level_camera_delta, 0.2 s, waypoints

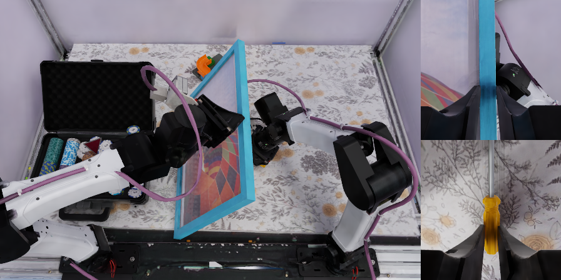R 116 904 471, -42 90 15, 51 9 86, 17. L 40 632 431, 52 31 79, 53 -85 -1, 20. Camera 929, -2 86 51, 100 2 0

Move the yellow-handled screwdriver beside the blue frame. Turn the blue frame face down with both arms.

R499496501501500501483 L500500500500500500480
